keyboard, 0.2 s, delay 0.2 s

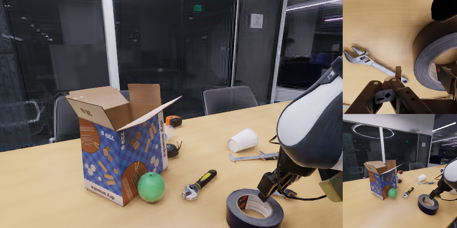R 245 343 431, -17 93 34, -88 1 -47, 60. Camera 408, -1 29 96, 100 2 0

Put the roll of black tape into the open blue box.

> f6 x1
